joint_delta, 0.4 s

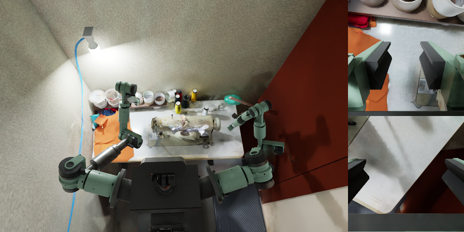R joints 126 -60 -72 -117 44 140 -15, 413 -454 188, 28 0 -96, 61 -77 17, 75. L joints 21 115 -102 -82 21 130 -23, 564 234 227, 25 -4 -97, 13 -99 7, 32. Camera -187 -37 1428, 48 -1 -88, -3 -100 -1

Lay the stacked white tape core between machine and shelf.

L478469581633338381617502
